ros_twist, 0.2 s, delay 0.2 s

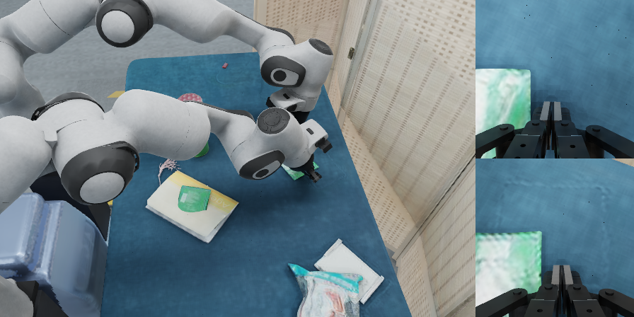R 769 86 30, 42 20 -89, 44 -90 0, 1. L 710 206 27, -23 -10 -97, -44 90 1, 2. Camera 506 -583 932, 5 63 -77, 100 -9 0

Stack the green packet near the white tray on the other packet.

right_twist: {linear: {x: -0.004, y: 0.009, z: -0.015}, angular: {x: 0.00, y: 0.00, z: 0.00}}
right_gripper: {position: 0.000}
left_twist: {linear: {x: 0.010, y: -0.012, z: -0.015}, angular: {x: 0.00, y: 0.01, z: 0.00}}
left_gripper: {position: 0.000}
